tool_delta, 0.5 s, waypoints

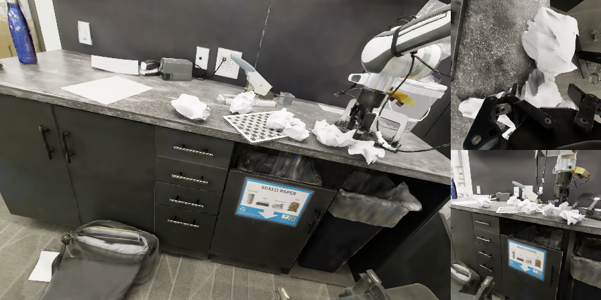R 522 290 708, 0 100 -3, -25 -3 -97, 88. Camera 358, 9 52 85, 98 -18 0

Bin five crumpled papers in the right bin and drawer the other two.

R504499510503504501460
